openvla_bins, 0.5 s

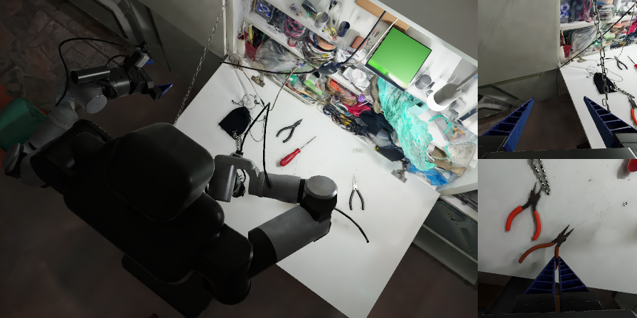R -35 104 1233, 4 12 99, 93 36 -9, 8. L -256 -286 1169, 63 -37 68, 62 76 -17, 103. Camera 1276, 0 -22 -98

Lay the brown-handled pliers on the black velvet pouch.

129 115 127 128 128 128 0 128 128 128 128 128 128 255
